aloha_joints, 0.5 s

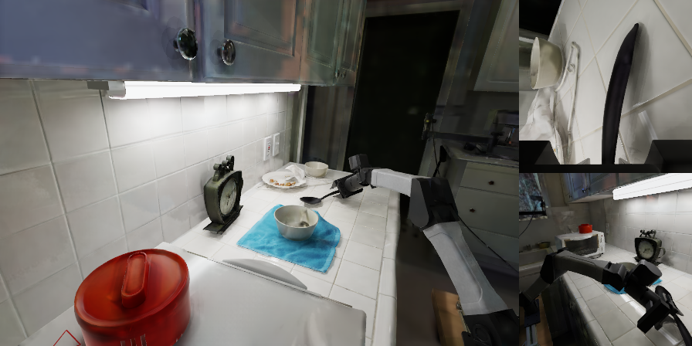R joints -49 142 131 -24 5 76, 466 -491 227, 47 -67 -57, -56 27 -78, 32. Camera 275 560 679, 44 -83 -34, -88 -48 3
[-0.854, 2.486, 2.290, -0.418, 0.081, 1.319, 0.43]

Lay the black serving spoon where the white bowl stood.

[-0.856, 2.487, 2.285, -0.424, 0.076, 1.317, 0.43]
